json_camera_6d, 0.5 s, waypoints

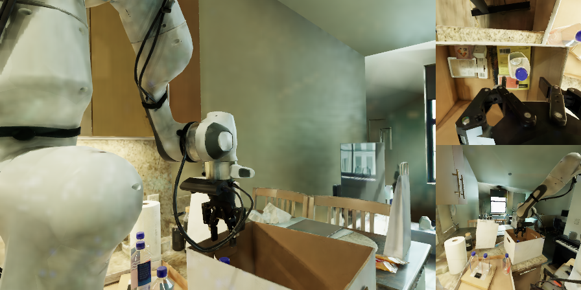R 14 260 693, 2 100 -2, -73 3 68, 60. Camera 533, -2 -100 1
{"arm": {"position": [0.014, 0.260, 0.693], "rotation": [-0.682, -0.002, -0.731, -0.731, 0.025, 0.682], "gripper": 0.060}}

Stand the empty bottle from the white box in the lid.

{"arm": {"position": [0.016, 0.272, 0.702], "rotation": [-0.688, 0.004, -0.726, -0.726, 0.025, 0.688], "gripper": 0.061}}
